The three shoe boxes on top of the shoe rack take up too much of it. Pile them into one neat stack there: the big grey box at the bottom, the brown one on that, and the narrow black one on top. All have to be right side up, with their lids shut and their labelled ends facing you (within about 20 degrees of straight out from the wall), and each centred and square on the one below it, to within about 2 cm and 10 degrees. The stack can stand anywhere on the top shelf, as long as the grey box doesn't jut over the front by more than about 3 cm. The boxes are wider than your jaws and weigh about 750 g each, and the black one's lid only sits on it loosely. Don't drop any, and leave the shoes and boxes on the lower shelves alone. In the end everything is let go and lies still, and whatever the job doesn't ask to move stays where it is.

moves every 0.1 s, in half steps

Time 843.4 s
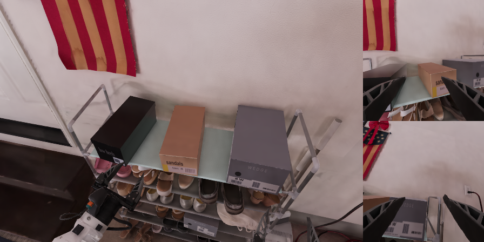C543 R565626301520454587594483470087e542642168 L461635340547488588588500453087e415644206

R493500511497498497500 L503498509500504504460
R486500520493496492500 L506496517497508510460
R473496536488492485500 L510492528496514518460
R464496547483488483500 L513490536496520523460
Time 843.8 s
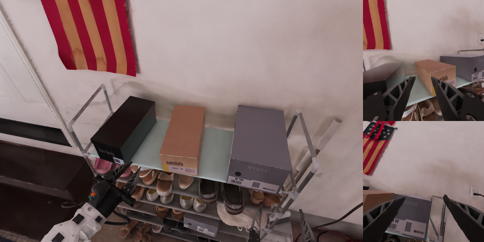C543 R562627306515458590593476473087e544642169 L462636343553494585585505448041e411646211

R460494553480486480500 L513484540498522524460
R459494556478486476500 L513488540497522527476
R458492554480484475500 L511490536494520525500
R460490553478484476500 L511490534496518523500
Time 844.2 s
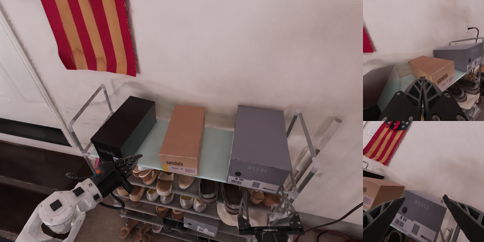C543 R553627318498475597589456491087e554643177 L466633351567510574571519433000e399649231

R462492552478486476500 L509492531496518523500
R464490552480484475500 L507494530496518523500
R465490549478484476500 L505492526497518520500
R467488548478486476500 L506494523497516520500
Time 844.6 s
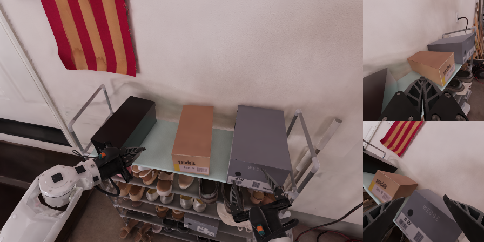C543 R546627329484494599580441509087e564643188 L468632357573523564558527423000e390645248

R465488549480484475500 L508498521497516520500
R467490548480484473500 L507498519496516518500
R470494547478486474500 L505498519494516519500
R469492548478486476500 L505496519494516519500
